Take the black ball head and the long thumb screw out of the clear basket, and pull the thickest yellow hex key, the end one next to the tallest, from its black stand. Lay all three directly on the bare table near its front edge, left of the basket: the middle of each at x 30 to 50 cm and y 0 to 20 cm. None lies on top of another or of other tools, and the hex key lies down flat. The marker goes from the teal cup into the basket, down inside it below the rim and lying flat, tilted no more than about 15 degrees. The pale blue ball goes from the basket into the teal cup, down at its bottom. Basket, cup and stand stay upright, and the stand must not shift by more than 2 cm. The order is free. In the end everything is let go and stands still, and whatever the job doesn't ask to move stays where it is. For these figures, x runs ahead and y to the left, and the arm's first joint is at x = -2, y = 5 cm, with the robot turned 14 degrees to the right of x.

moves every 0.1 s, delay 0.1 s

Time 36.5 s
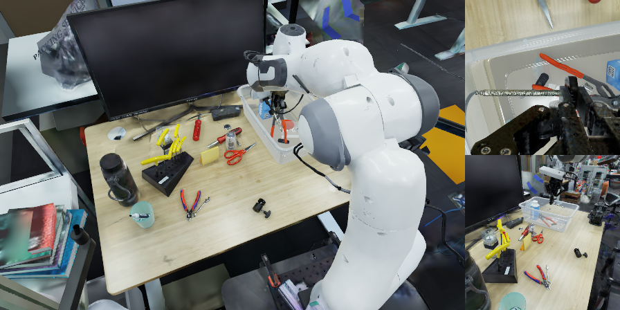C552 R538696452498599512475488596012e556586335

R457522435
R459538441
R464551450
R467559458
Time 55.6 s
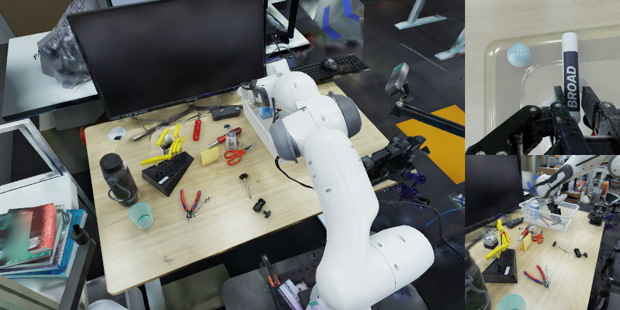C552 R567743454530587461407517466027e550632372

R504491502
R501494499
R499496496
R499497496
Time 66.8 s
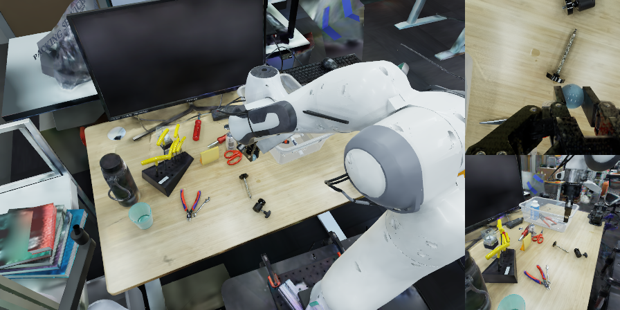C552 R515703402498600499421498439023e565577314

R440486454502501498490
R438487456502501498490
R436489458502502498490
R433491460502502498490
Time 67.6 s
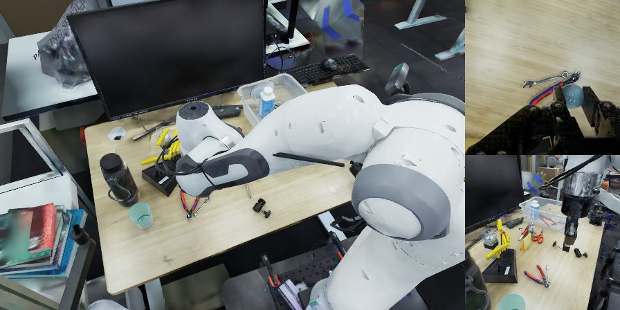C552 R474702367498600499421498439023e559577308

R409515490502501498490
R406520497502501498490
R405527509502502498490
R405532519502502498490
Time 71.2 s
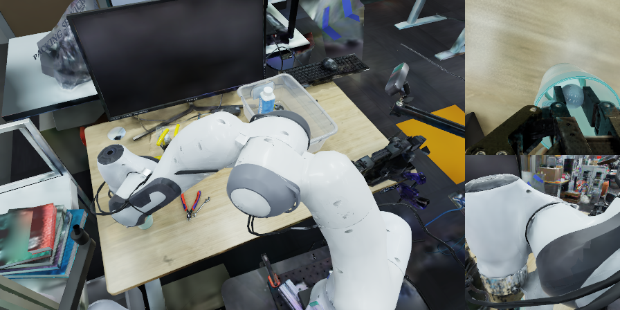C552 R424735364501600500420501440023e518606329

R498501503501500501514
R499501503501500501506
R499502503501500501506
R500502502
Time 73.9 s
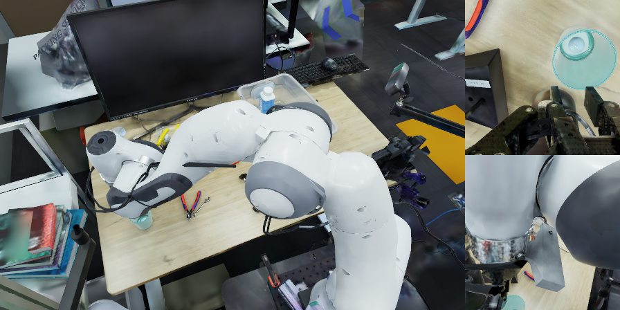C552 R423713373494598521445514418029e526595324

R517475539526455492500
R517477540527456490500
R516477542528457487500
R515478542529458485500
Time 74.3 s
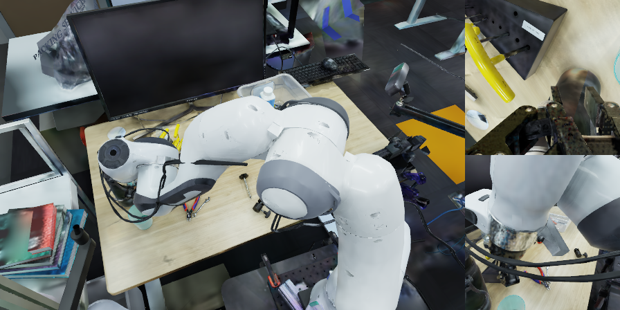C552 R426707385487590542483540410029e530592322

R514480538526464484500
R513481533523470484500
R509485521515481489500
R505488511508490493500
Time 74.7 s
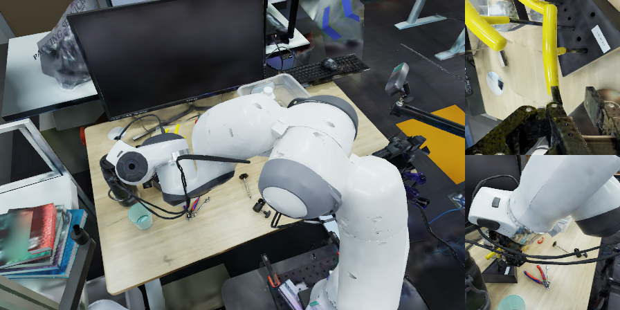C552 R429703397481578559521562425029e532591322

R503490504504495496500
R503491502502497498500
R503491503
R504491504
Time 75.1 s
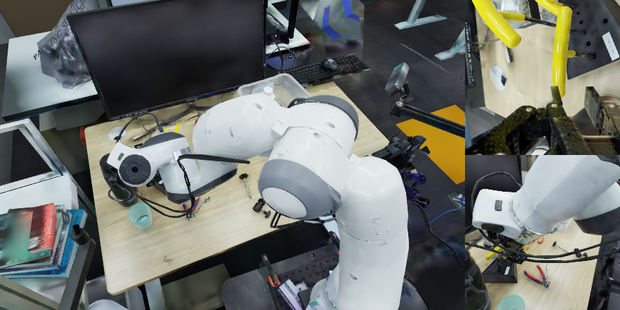C552 R429703398480576561527564429029e532591321

R504492504
R503495502
R502498500
hold
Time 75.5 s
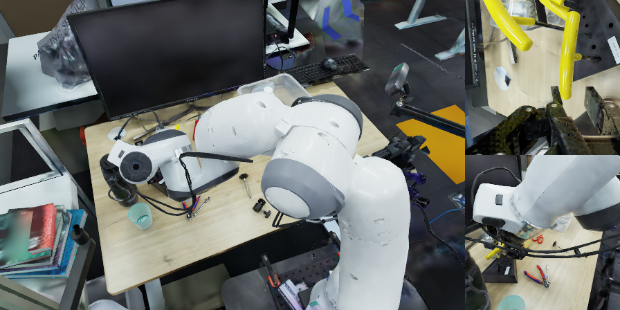C552 R430700399480576562529565430029e533590321

hold
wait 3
R496509505501500500500
R492518510502498500500
R491523514
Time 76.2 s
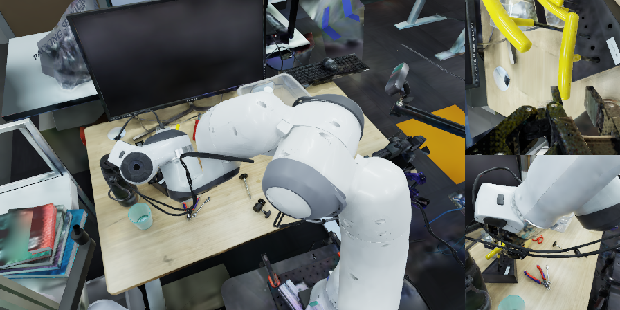C552 R431701399480576562530565430029e533590321

R489526517
R486524518
R484520518
R483518517
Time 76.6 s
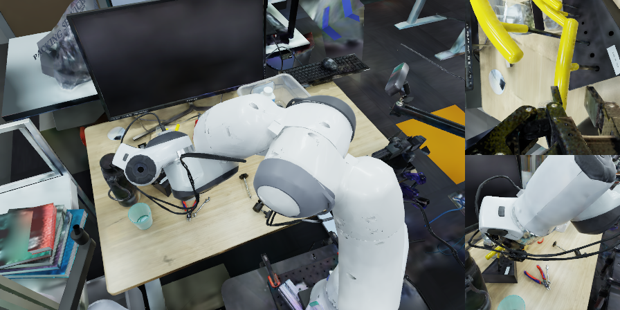C552 R431706401480576562532565431029e530592323

R484517517
R486513514
R487510511
R489507508
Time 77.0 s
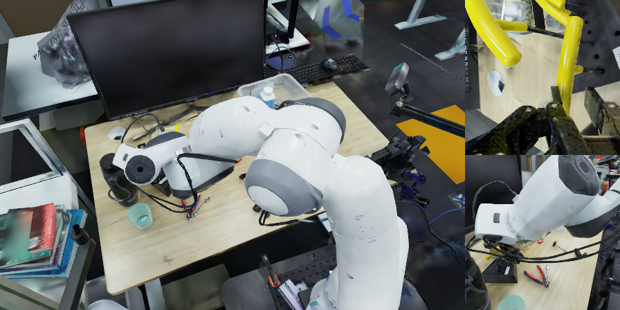C552 R430710404480576562532565431029e527595325

R489505507
R490504507
R491504506
R492505506500500502470
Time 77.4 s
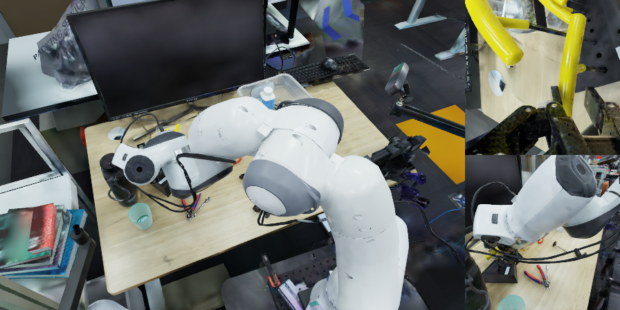C552 R429710405480575563531566432029e527596325

R494505505500500501470
R497504503500500501472
R499502501500500500483
R500502500500500500483
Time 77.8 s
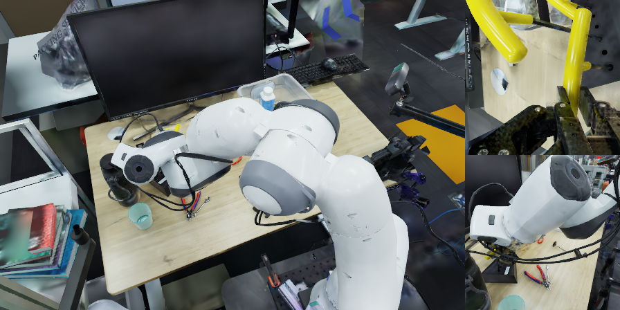C552 R427711406479575563530566432017e525597326

R500502500500500500483
R500502500
R500502500
R500502500
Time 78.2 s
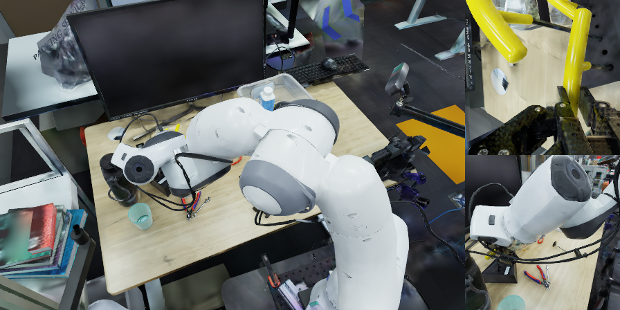C552 R427711406479574563530567432017e525597326

R500502500
R500502500
R500502500
R500502500
R500502500
R500502500
R500502500
R500502500
R500502500
R500502500
R500502500
R500502500
R500502500
R500502500
R501497500
R502492500
R502487501
R503482501
R504477501
R505472501
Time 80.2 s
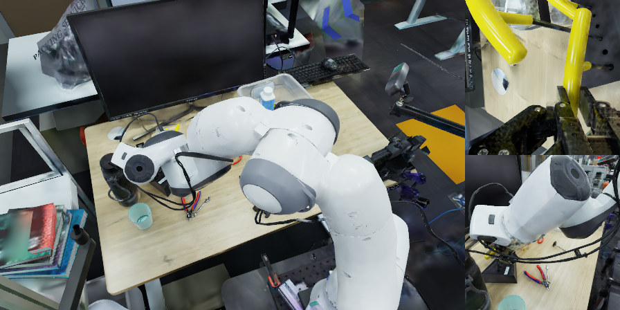C552 R427711406478575563530566432017e526597326

R506468500
R508464499
R509461498
R511460497
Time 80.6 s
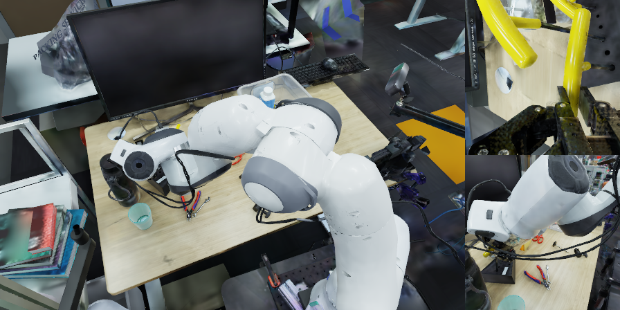C552 R426708408477574563529567432017e527596327

R511467496
R512474494
R513480493
R513484492499501497490
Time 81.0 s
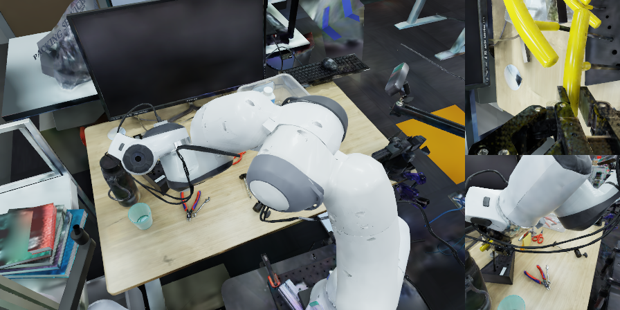C552 R426703409476574563529568432017e529595326

R514484492499501497490
R513485492
R511487492
R508490494
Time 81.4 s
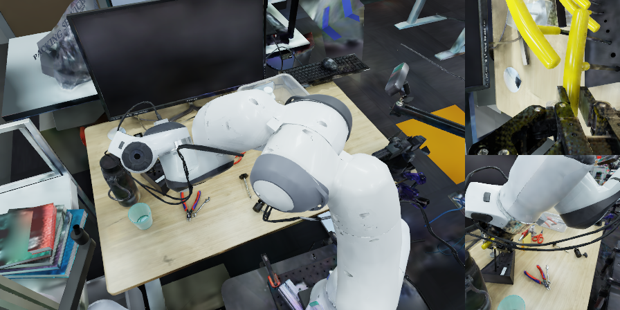C552 R428700408478574563530567432017e530593325

R503495496
hold
R497502502
R495503502
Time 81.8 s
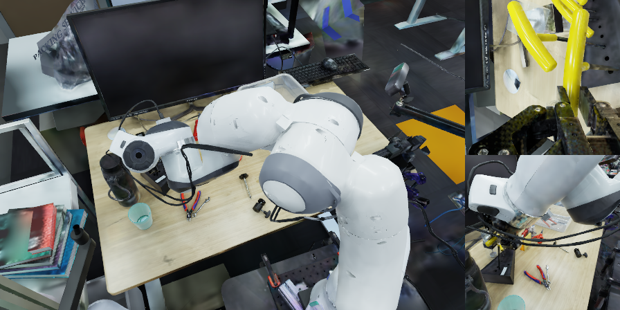C552 R430698406479575563531566432017e533591323

R495503503
R495503503
R495503503
R495502503
R495501503
R495500503
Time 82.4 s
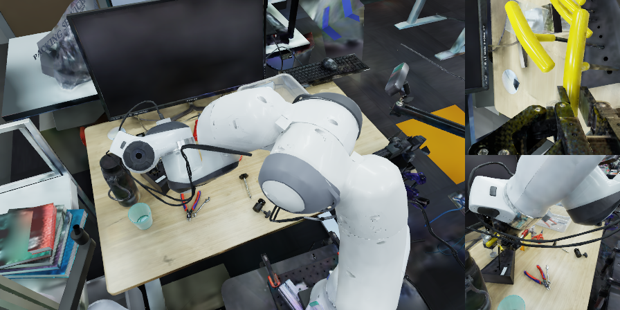C552 R430699406479575563531566431017e532591324

R496500502
R498500502
hold
hold
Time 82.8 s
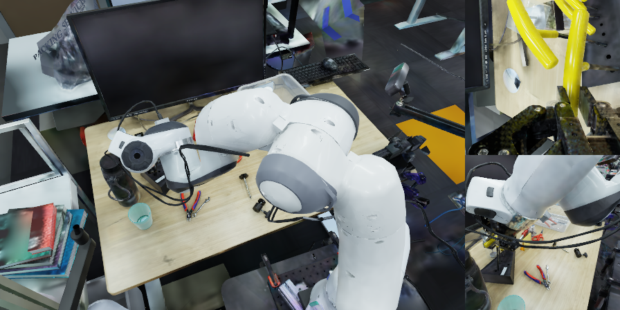C552 R429699407479575563531566432017e532591324

hold
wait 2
R513497485497496491490
R526494471494493481490
R546499454489487468490
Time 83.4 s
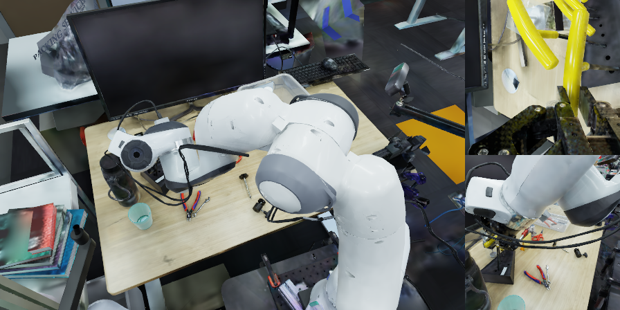C552 R430699406482577561536563431017e532591323

R562503440486482459490
R573514437482478455490
R577524440479476454490
R575537447476476456490
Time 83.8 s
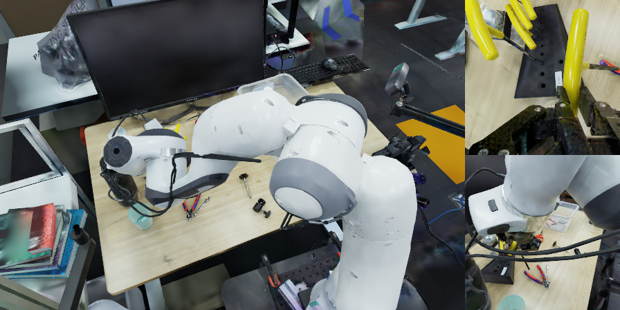C552 R443703391505588548566533432017e535588320

R571546453475476458490
R566552457472477461490
R562557459470478462490
R559559460467479464490
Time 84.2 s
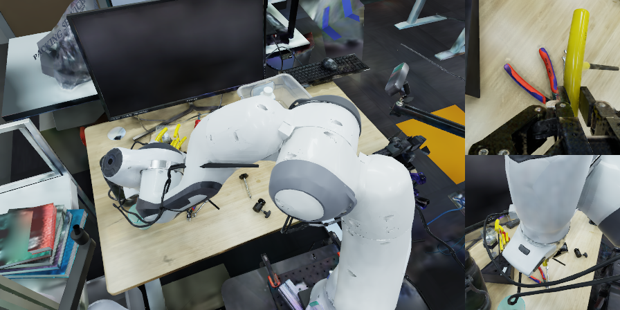C552 R467718374539588527585477452016e531591321

R556557460466480465490
R547548464468483471490
R539539467471487476490
R524528477480492484490
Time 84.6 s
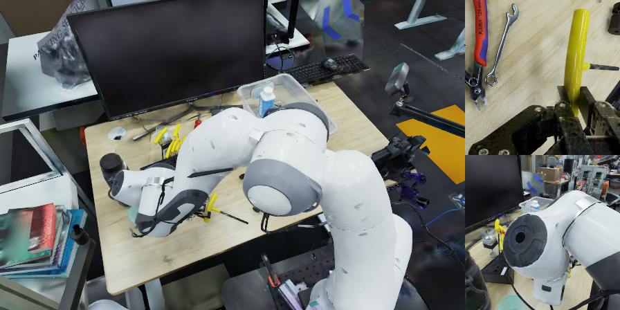C552 R482733363561578512579442479016e524599327

R514518487488496491490
R506512494494498496490
R503508498496499498490
R503503499497500498490
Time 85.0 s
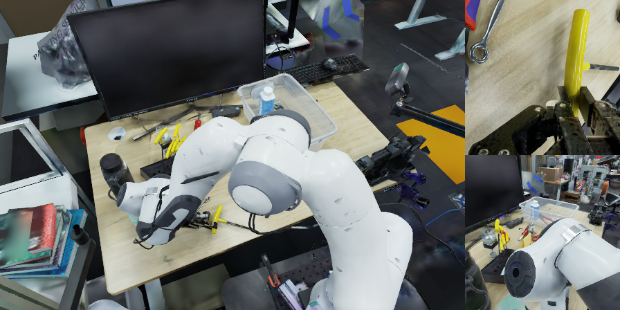C552 R486741359568573506573433490016e519606330

R502501499
R502500499
R502500499
R502500499498500500514
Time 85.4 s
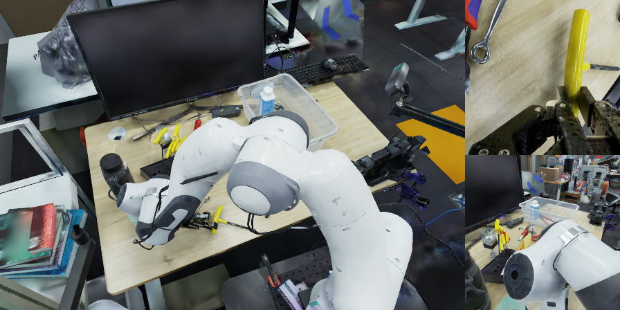C552 R486742359568573506573432491016e518606331

R502500499498500500512
R502499500499500500512
hold
hold
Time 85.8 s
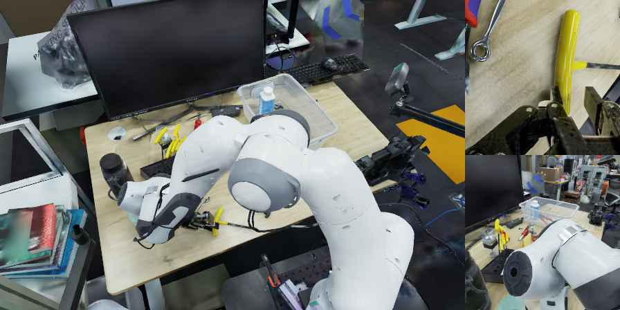C552 R486742358568573504573432492029e519607332

hold
hold
hold
hold
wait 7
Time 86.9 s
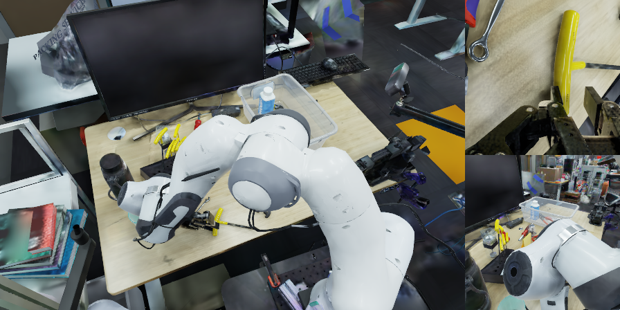C552 R486742359568573504573432492028e519607332

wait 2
R493492499
R487485498
R481474498500500506500
R477465497499500513500
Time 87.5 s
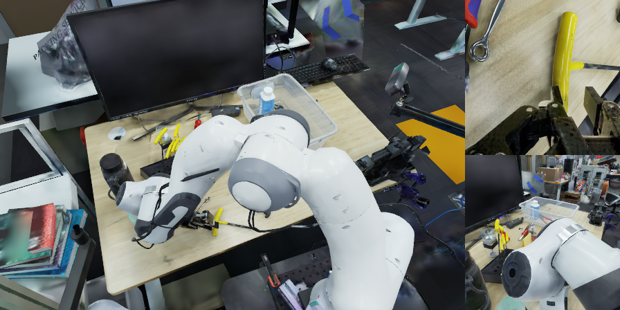C552 R485741359568573505573432492028e519606331

R479456496498500520500
R482452494497501526500
R489451492496502529540
R495450491496503530540
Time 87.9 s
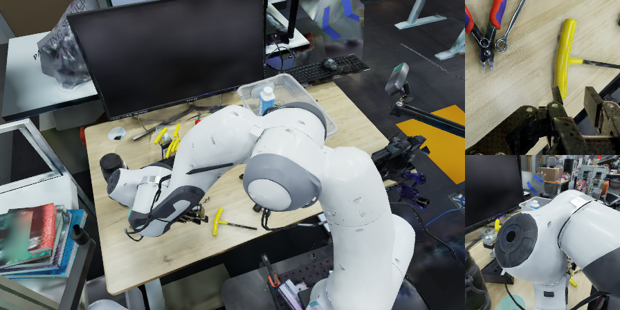C552 R476729360555583507583445494029e526597327

R498455491496503528540
R499460491496502526540
R500474491497502518534
R501487492498502511521
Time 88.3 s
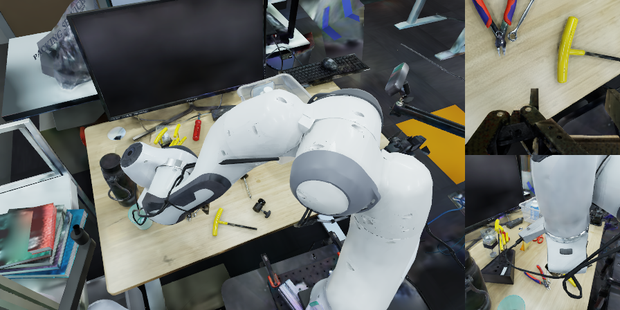C552 R474715359531595504595469495079e542584319

R500497493498502506509
R497503493497502505500
R495504495497503505500
R494503496497503505500
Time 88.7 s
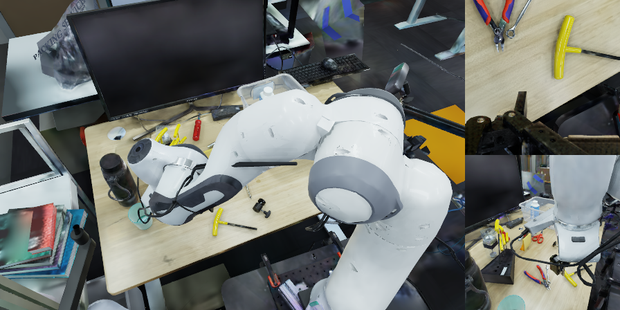C552 R475713358529596505596471495088e546582316

R496501498498502503500
R498500499
hold
hold
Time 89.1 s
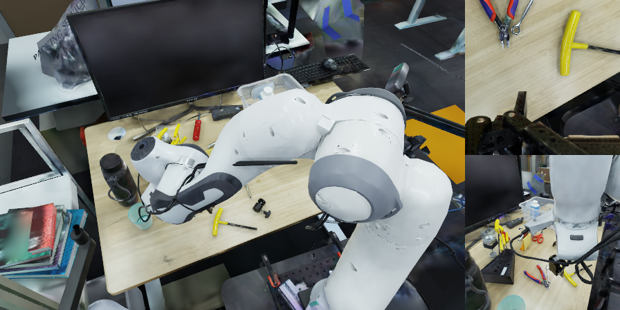C552 R474714357526597502596474493088e546582316

hold
hold
hold
hold
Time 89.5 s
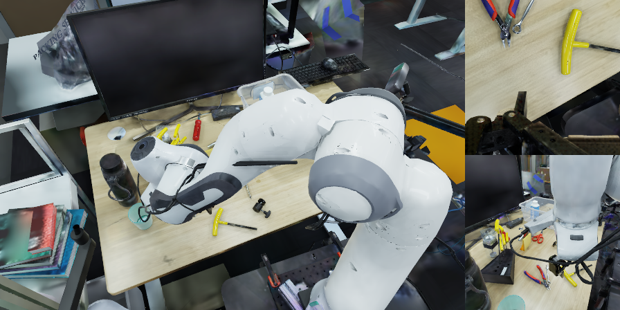C552 R474714357526597502596474493088e546582316

hold
hold
hold
hold
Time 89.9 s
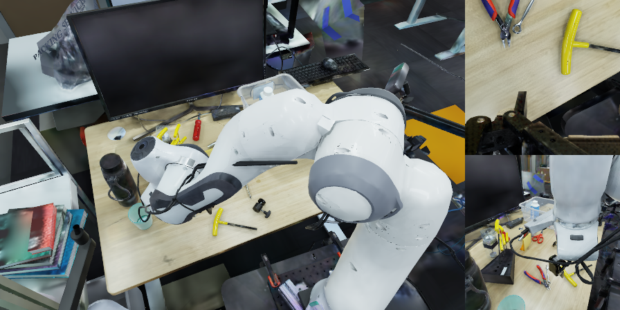C552 R474714357526597502596474493088e546582316

hold
hold
hold
hold
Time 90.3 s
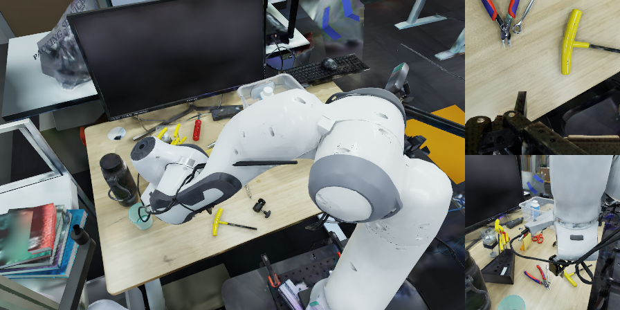C552 R474714357526597502596474493088e546582316

hold
hold
hold
hold
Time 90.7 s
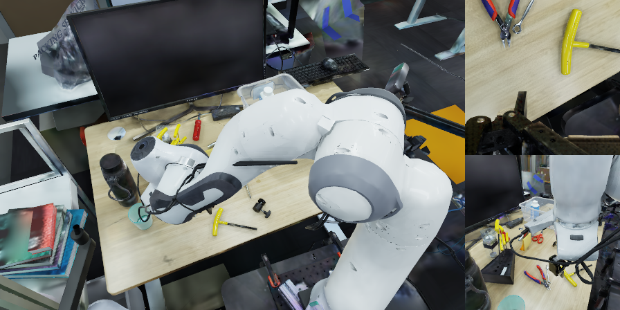C552 R474714357526597502596474493088e546582316

done
